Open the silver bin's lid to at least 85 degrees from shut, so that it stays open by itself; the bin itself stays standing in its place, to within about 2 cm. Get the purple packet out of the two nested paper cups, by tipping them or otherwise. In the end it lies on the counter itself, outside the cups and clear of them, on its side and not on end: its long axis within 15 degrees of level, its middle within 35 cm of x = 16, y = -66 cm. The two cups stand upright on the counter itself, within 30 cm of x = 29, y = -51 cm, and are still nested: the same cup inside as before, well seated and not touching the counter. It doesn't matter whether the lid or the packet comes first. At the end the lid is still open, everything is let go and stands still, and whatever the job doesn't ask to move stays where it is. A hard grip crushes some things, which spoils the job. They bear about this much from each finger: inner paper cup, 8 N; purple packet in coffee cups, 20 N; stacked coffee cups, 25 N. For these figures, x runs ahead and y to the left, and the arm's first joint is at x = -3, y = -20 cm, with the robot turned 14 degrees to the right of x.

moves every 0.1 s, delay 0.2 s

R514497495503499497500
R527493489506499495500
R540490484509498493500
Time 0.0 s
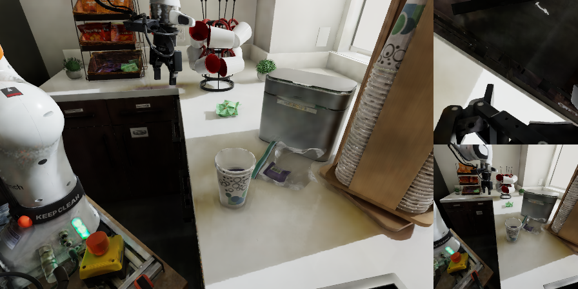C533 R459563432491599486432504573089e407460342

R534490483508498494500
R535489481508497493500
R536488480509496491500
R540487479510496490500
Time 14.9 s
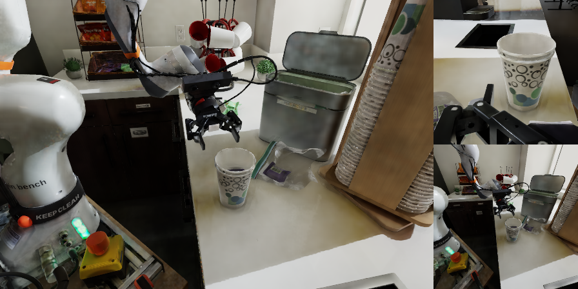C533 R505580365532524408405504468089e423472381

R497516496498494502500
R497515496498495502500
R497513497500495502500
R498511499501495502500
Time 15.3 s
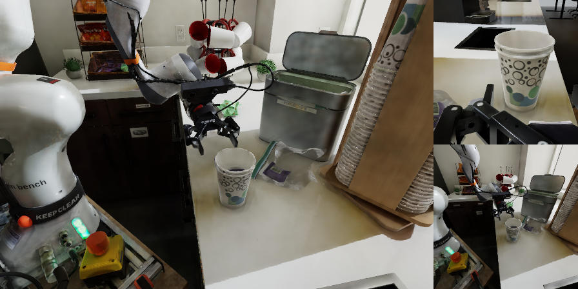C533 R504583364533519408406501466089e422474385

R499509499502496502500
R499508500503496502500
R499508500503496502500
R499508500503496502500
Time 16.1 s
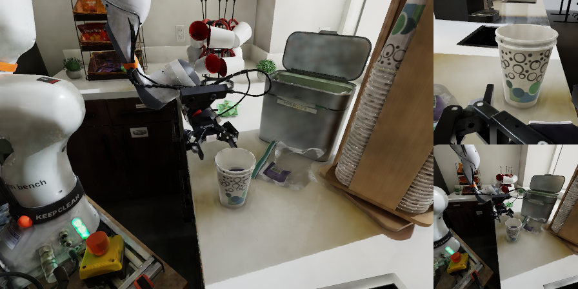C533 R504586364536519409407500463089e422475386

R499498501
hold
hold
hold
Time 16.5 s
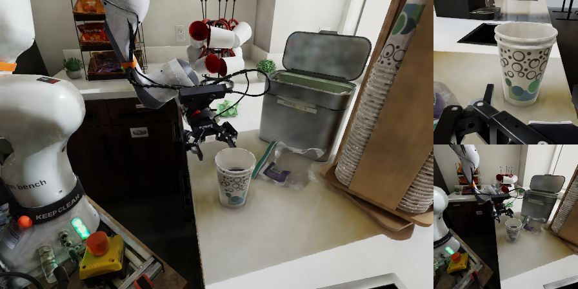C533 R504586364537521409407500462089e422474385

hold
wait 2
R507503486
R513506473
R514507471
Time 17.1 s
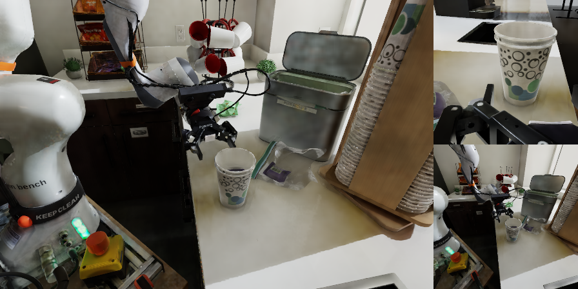C533 R504585364537521410407500462089e423473384

R515509467
R514509470
R513508473
R509506481
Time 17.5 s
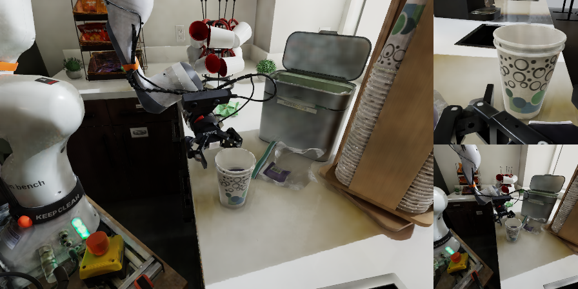C533 R508587355537520409407500462089e425473383

R508506484
R508505486
R508505487
R508505487
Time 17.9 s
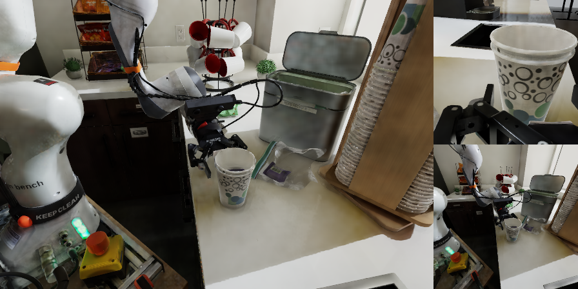C533 R510588349537521409407500462089e427473382

R508504487
R508504488
R508504488
R508504489
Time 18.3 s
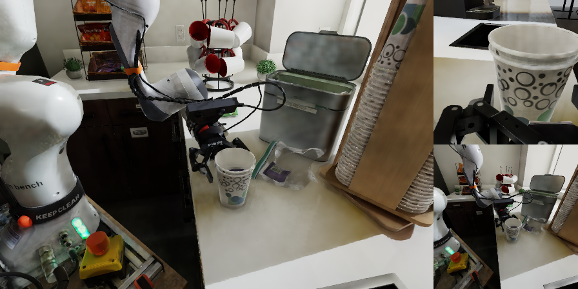C533 R511589346537521409407500462089e428473382

R507503492
R506503494
R505502496
R505502497
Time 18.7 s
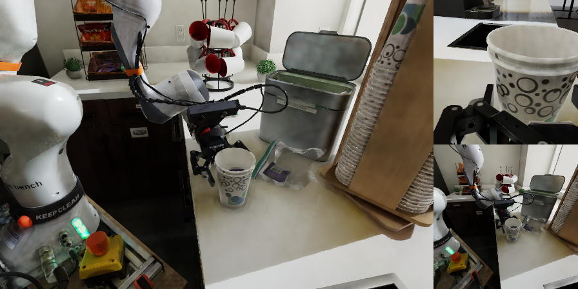C533 R512590344537521409407500463089e428473382

R505502497
R505502497
R504501498
R504500499
R503499501
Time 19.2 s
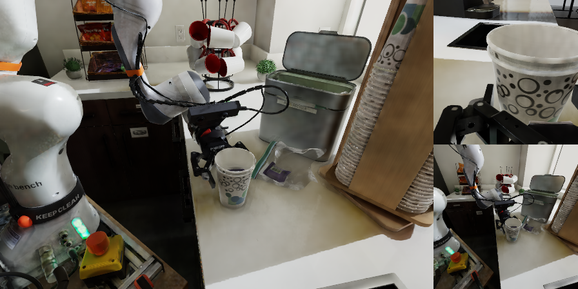C533 R512590343536521409407500463089e429474382

R503499502
R502499503
R502499503
R501499502
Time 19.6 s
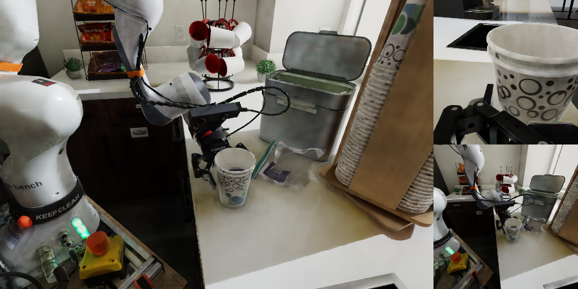C533 R513590343537521409407500463089e429474383

hold
hold
hold
hold
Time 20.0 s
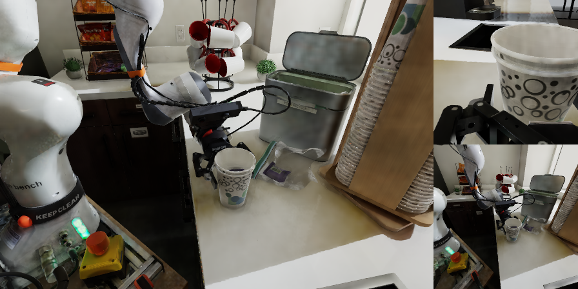C533 R513590343537521409407501462089e429474383

R499500500500500501485
R499500500500500501485
R499500500500500501488
hold
hold
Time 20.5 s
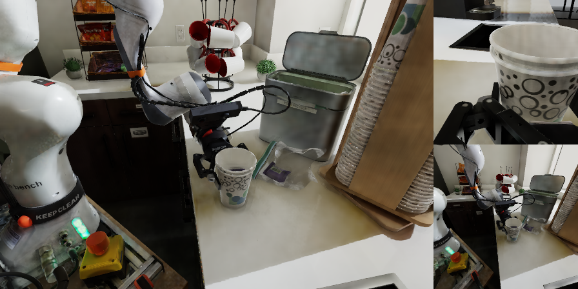C533 R513590343537521409407501462075e429474383

hold
hold
hold
hold
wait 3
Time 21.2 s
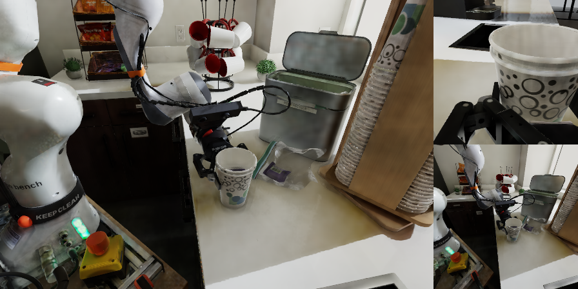C533 R513590343537521409407500462075e429474383

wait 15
R494493504500499502500
R490487508500498504500
R484486515500495510500
R479486519500493515500
R476488521501491519500
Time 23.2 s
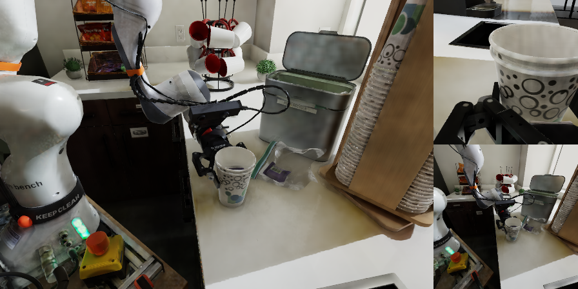C533 R512589345538523410408496461075e428472380

R474489521501490522500
R473490522501490523500
R473490522501490523500
R480491515500493516500
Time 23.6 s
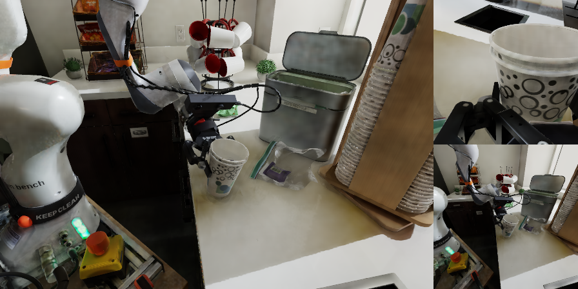C533 R505589352540533415415478452075e425467370

R488491508493490521500
R494492502486486528500
R497492499480482535500
R499492499478480538500
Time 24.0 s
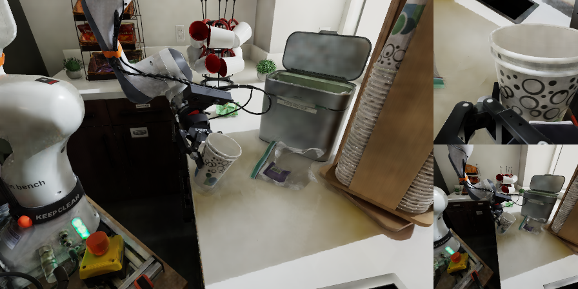C533 R501588356540541418429457444075e424464361

R500492499477480539500
R501492499476479540500
R502492498476479540500
R502492498476479541500
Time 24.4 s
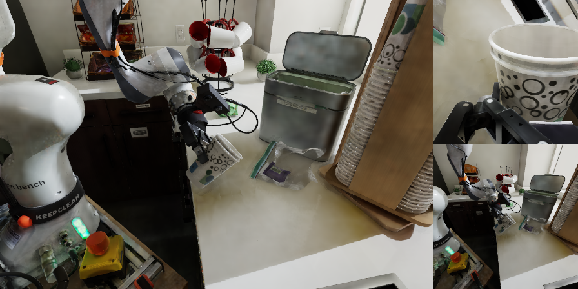C533 R500588357540542418466424445075e424464360

R502492498476479541500
R502492498476479541500
R502498498479482534500
R502504498482485528500
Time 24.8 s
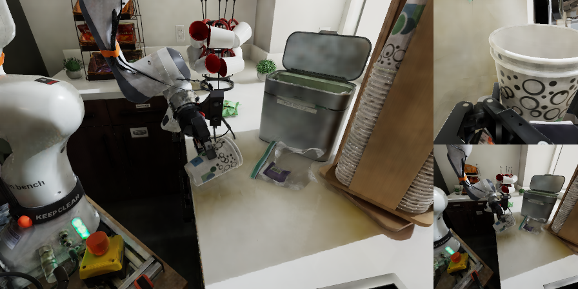C533 R500588357540542418515409461075e424464360

R506504499484487524500
R510503501485488523500
R514501504487489521500
R516499506488490518500
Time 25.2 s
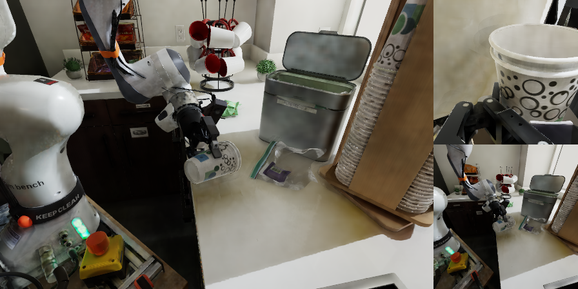C533 R499589356540541418545413478075e424464361

R517497507490492515500
R517497508490492514500
R517497509490492513500
R517496509490492513500
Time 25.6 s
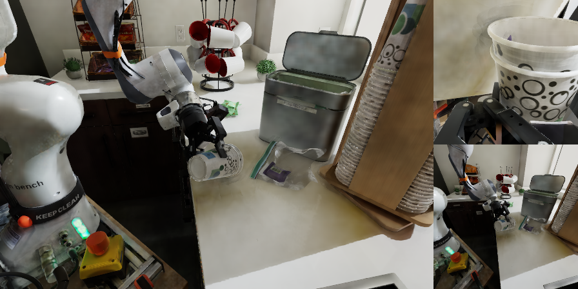C533 R502588357539541418562422490075e425464362

R514497508492494509500
R512499506494496505500
R510500504496498502500
R509500504496499501500
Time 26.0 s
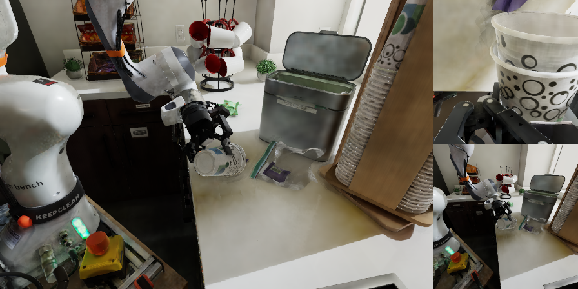C533 R504588358540541418570429498075e425464362

R508500504497499500500
R508500504497499500500
R507500503
R505500502
